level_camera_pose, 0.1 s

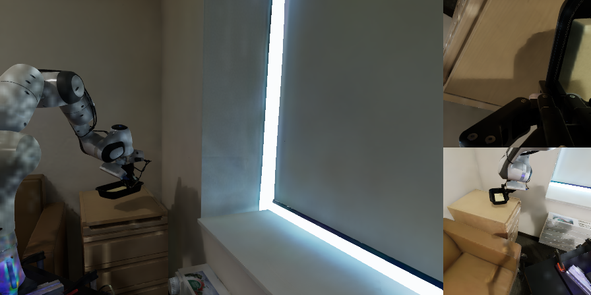R -447 415 1478, -1 91 41, -85 -22 48, 11. Camera 530, 0 13 99, 100 -2 0
R388604620499591541415478548011

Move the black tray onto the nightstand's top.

R387615625498592539413479544000
